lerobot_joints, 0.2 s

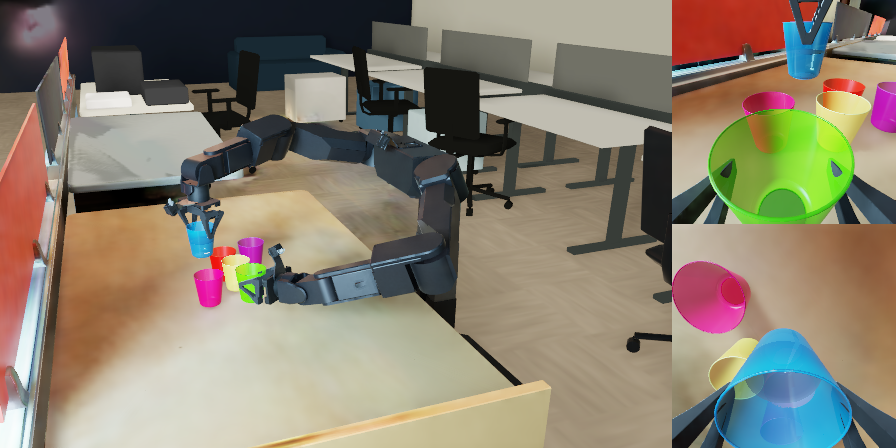R joints -101 -3 112 -37 -115 -6 86, 725 5 170, 0 0 -100, 52 -86 0, 73. L joints 66 -57 -89 90 70 -16 14, 634 188 90, 62 -78 -10, -79 -62 -1, 69. Torso joints 160. Base. Camera 955 1647 783, -33 -88 -34, -94 35 0
{"right_j1.pos": -101.2, "right_j2.pos": -3.3, "right_j3.pos": 112.2, "right_j4.pos": -36.5, "right_j5.pos": -115.3, "right_j6.pos": -5.6, "right_j7.pos": 85.8, "right_grip.pos": 73, "left_j1.pos": 65.9, "left_j2.pos": -56.7, "left_j3.pos": -88.7, "left_j4.pos": 89.5, "left_j5.pos": 70.4, "left_j6.pos": -15.8, "left_j7.pos": 13.8, "left_grip.pos": 69, "t1.pos": 160.0, "forward.pos": 0.0, "left.pos": 0.0, "turn_left.pos": 0.0}

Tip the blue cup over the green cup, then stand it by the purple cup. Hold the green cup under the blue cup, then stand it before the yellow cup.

{"right_j1.pos": -101.2, "right_j2.pos": -3.3, "right_j3.pos": 112.2, "right_j4.pos": -36.5, "right_j5.pos": -115.3, "right_j6.pos": -5.6, "right_j7.pos": 85.8, "right_grip.pos": 66, "left_j1.pos": 65.7, "left_j2.pos": -56.8, "left_j3.pos": -88.7, "left_j4.pos": 89.7, "left_j5.pos": 70.4, "left_j6.pos": -15.8, "left_j7.pos": 13.8, "left_grip.pos": 62, "t1.pos": 160.0, "forward.pos": -0.1, "left.pos": 0.0, "turn_left.pos": 0.0}
